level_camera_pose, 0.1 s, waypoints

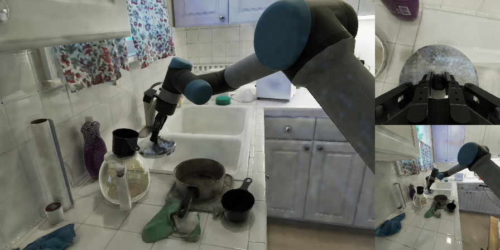R -150 382 889, -42 91 4, 10 0 100, 19. Camera 492, -2 36 93, 100 6 0
R463596472458591504510500600019

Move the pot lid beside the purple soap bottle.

R457597470458591504510500600000
